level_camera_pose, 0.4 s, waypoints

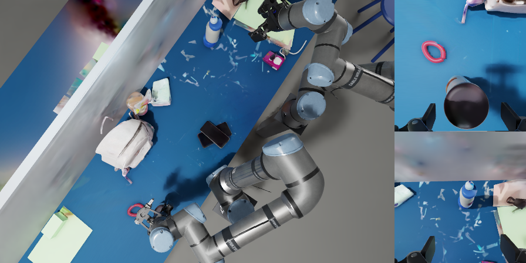R 221 1028 521, -41 87 29, 57 0 82, 88. L -158 1244 -206, -14 98 10, 56 0 83, 88. Camera 1452, 0 99 11, 100 0 0
R555757380459587529557500582088 L461811198486598510556500583088

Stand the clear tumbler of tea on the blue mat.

L461824198486598510556500583088
